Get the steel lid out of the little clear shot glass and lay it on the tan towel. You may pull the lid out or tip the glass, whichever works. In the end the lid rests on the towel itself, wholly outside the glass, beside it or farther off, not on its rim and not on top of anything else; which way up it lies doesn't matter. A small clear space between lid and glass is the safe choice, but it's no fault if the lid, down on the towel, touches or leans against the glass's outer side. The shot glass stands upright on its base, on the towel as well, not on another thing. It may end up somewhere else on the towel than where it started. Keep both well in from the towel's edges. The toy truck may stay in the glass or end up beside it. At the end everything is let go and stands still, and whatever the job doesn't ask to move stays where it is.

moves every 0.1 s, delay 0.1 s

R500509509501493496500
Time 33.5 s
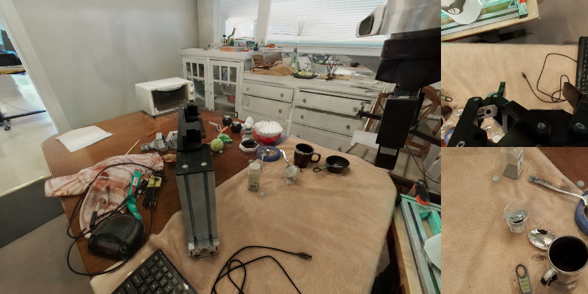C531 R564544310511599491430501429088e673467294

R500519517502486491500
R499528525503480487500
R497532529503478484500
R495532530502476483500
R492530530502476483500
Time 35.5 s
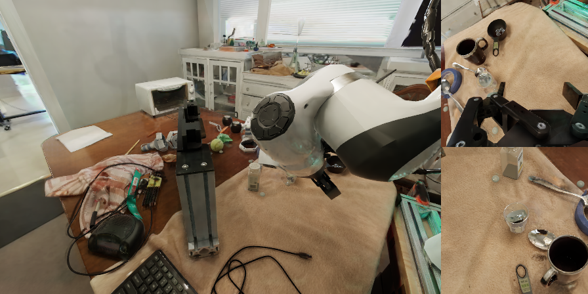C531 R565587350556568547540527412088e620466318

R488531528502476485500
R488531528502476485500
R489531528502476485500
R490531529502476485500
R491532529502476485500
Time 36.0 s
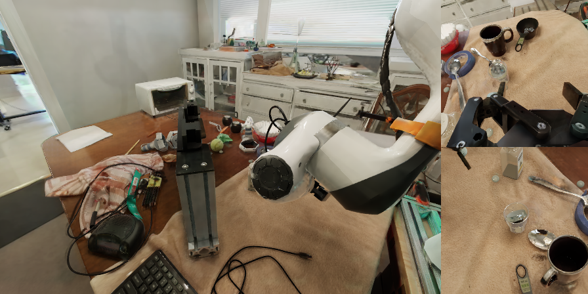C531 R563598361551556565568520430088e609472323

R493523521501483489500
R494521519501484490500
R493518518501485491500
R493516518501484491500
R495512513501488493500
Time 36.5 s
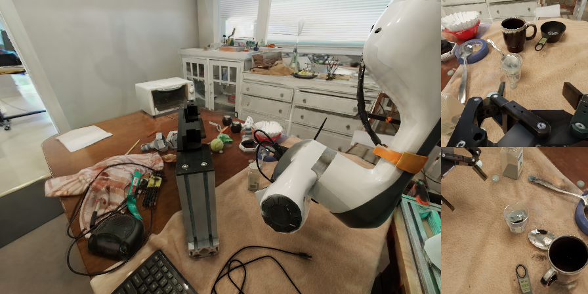C531 R561607369543547577584510447088e601477326

R496511511501490494500
R495509510501491495500
R495508510500491495500
R495508510500492496500
R496508509500492496500
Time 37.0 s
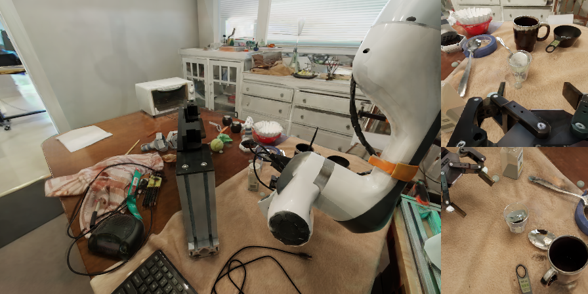C531 R561611373538543582590504456088e598480328

R496507509500493496500
R496507508500493496500
R496506507500494497500
R496504505500495498500
R496502503500496499500
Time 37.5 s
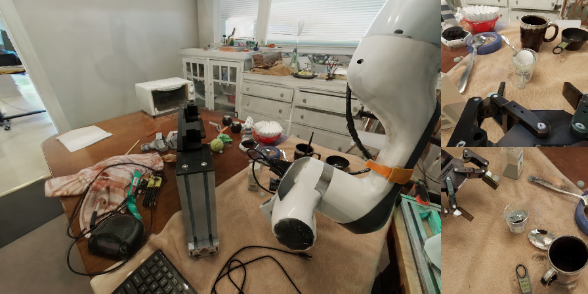C531 R561614375534541585592501462088e596482328

R496500502
R496500502
R496499502
R497499502
R498499501
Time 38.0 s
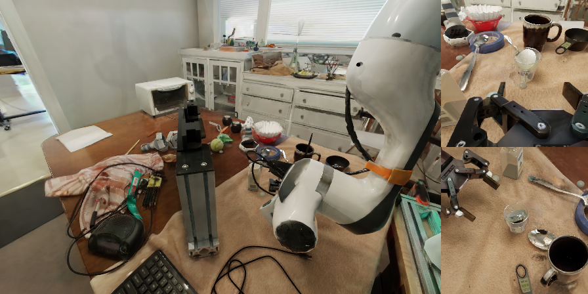C531 R560614376533540585593500464088e595482328

hold
hold
hold
hold
R500498500
R500498500
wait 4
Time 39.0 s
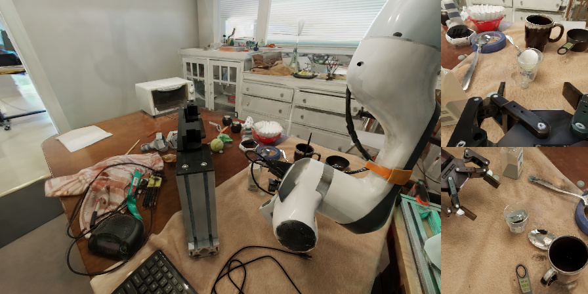C531 R559614376532541586594500465088e595482328

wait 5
R504506513
R507510523
R509514531
R508513525
R508512522
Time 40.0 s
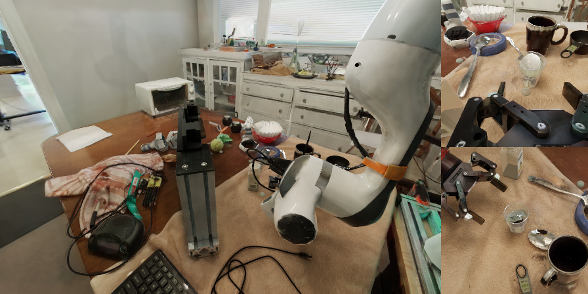C531 R561615382532540586594500466088e596482329

R506511518
R505510517
R505510516
R504510513
R504510511
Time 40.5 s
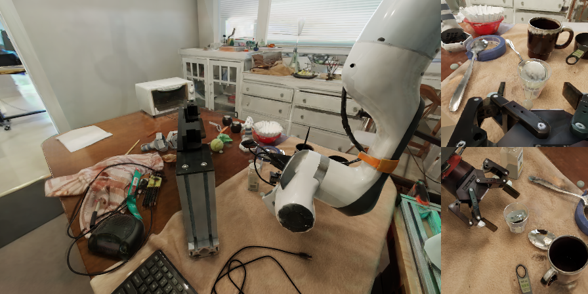C531 R564616388532540586594500465088e597482332

R503509510
R503509511
R503508509
R503508508
R502508507
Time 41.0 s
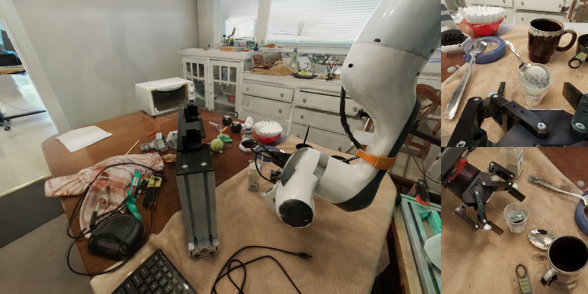C531 R565616391532540586594500465088e597482333

R502508506
R501508505
R501508504500501500460
R501508504500501500460
R500508504500501500460
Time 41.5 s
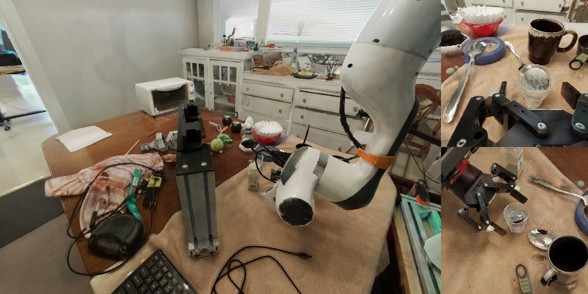C531 R565617392532540586594500465079e597482333

R500508503499501500460
R500507503500501500460
R499506502500501500460
R498505501500500500460
R498505500500500500460
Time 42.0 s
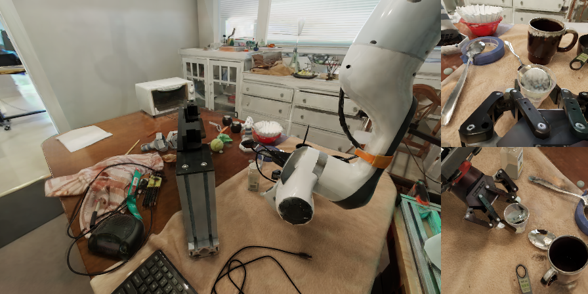C531 R566617393532540586594500465047e597483334

R498505500500500500460
R498505499
R498504499
R499504499
R499504499
R499504499
R499504499
R499504499
R499504499
R499504499
R499504499
R499504499
R499504499
R499492500
R500479500
R500470500
R500461499
R502464489499501501490
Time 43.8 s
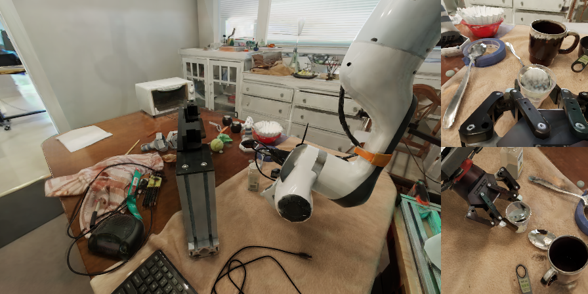C531 R565615394532541586594500465047e598482334

R506469479499502502490
R509480463499504506490
R510488454500505510490
R510491457501505510490
R509495460503506512490
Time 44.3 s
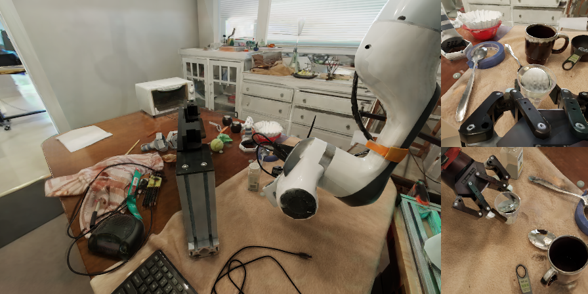C531 R564611386532544584592505462047e602478331

R509497466503507512490
R509498470504507512490
R508498474503506511490
R508498477503505509490
R507497483502504506490
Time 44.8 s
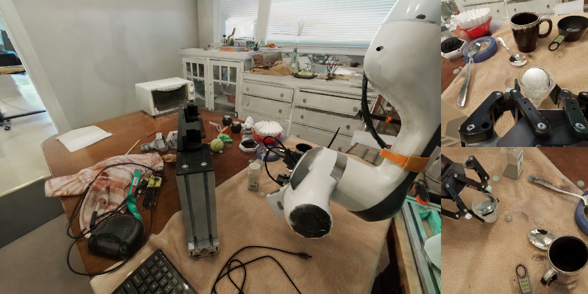C531 R565613376531546583588519457047e602477328

R507498486502505506490
R506499487503506507490
R506501487503506509490
R505503486503506509490
R505503485503506509490
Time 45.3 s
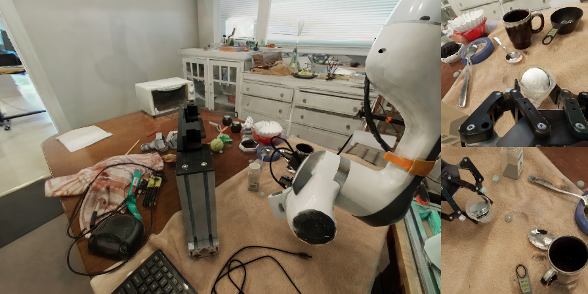C531 R565614373531547583584527453047e601477327

R505502486503505508490
R505500488510515525490
R504498490516525542490
R505497492520532553490
R505497493517526543490
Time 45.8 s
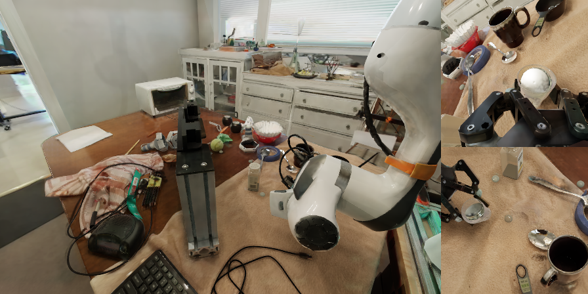C531 R565616371530547583564554446047e600478326

R505496494518528547490
R505496495519530550490
R505496495515525541490
R505495495517527545490
R505494495519530549490
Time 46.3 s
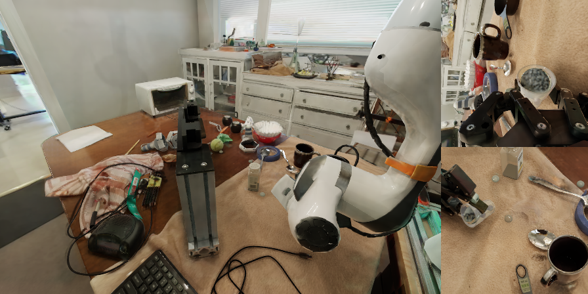C531 R565617371530548583503586449047e600478325

R505494495516525540490
R505493495517527545490
R505494495519529549490
R505493495515524540490
R505493495517527545490
